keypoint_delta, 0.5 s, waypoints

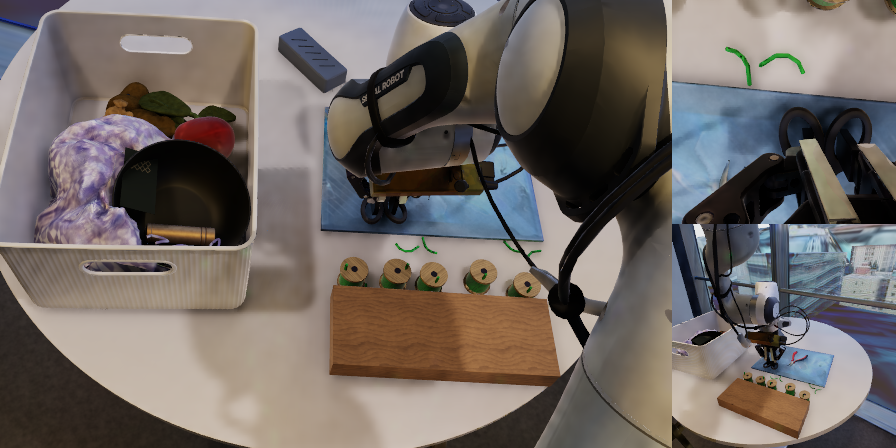R 173 815 587, 0 100 -2, -99 0 -11, 19. Camera 847, 10 83 55, 99 -13 0

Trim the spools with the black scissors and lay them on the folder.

R497513503481501502518500506
